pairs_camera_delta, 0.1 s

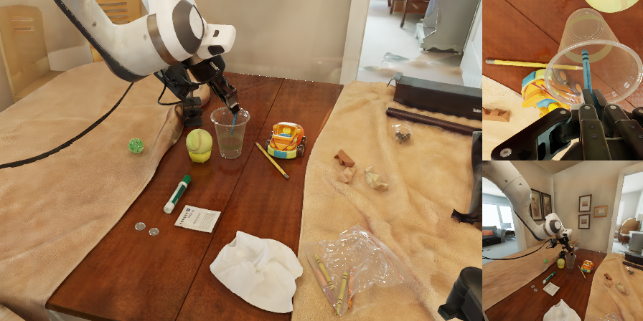R -20 -126 980, 41 61 68, -49 -48 72, 7. Camera 595, 0 -82 -58

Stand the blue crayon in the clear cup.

position x=+3 y=+10 z=+16 rotation rx=+1.5 ry=+0.1 rz=-0.1 grip=-7
